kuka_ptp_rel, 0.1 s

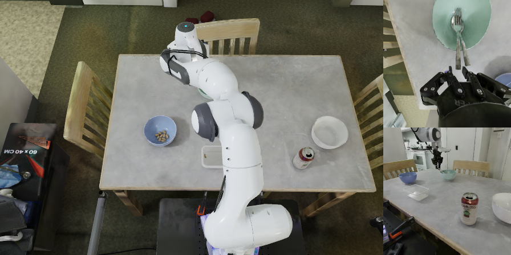R joints 9 54 10 -69 -8 123 -72, 730 202 98, 0 0 -100, -100 2 0, 38. Camera -151 159 1333, 45 1 -89, 1 -100 -1

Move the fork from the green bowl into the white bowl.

PTP_REL {A1 0.01, A2 -0.06, A3 -0.05, A4 -0.09, A5 0.11, A6 0.05, A7 -0.07}
GRIP(0.2)
